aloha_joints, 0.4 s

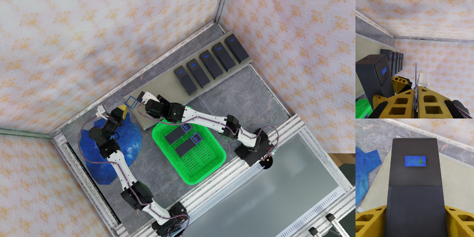R joints 33 130 126 -53 13 13, 497 -28 163, 56 11 -82, 25 -97 4, 55. L joints -3 132 108 17 68 -87, 562 89 248, 28 -96 -6, 7 -4 100, 1. Camera 241 35 1424, 10 -9 -99, -66 -75 0
[-0.044, 2.305, 1.889, 0.299, 1.183, -1.510, 0.01, 0.581, 2.265, 2.205, -0.927, 0.226, 0.231, 0.59]

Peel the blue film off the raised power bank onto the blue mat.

[0.063, 2.161, 1.700, 0.188, 1.201, -1.359, 0.00, 0.529, 2.134, 2.055, -0.827, 0.280, 0.287, 0.15]
